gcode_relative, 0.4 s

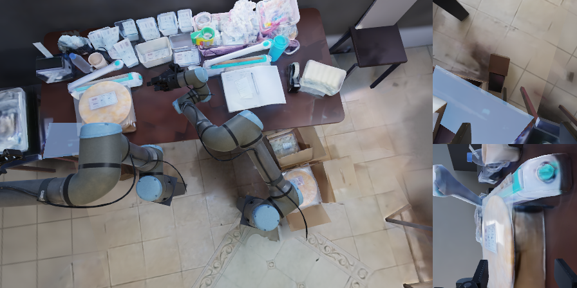R 530 453 130, -28 91 -31, 13 -29 -95, 68. L -29 819 339, 0 -1 -100, -77 64 0, 88. Camera 81 -27 1258, 19 5 -98, 24 -97 0

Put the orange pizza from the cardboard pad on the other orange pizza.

T1 G91 G1 X-61.9 Y56.8 Z-15.5 A0.8 B2.0 C4.1 S68.3
T2 G91 G1 X0.0 Y0.0 Z0.0 A0.0 B0.0 C0.0 S87.6
